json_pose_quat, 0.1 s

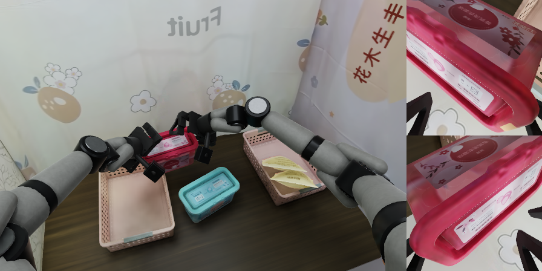R 578 21 214, 39 60 -69, 1 75 66, 90. L 563 133 211, 53 -41 -75, -24 77 -59, 90. Camera 32 109 831, 64 -18 -75, -27 -96 0
{"right": {"position": [0.578, 0.021, 0.214], "rotation": [0.185, 0.076, 0.917, 0.344], "gripper": 0.090}, "left": {"position": [0.563, 0.133, 0.211], "rotation": [0.228, -0.201, 0.913, -0.273], "gripper": 0.090}}

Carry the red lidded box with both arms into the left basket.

{"right": {"position": [0.576, 0.056, 0.219], "rotation": [0.177, 0.078, 0.917, 0.349]}, "left": {"position": [0.559, 0.150, 0.215], "rotation": [0.246, -0.193, 0.909, -0.276]}}
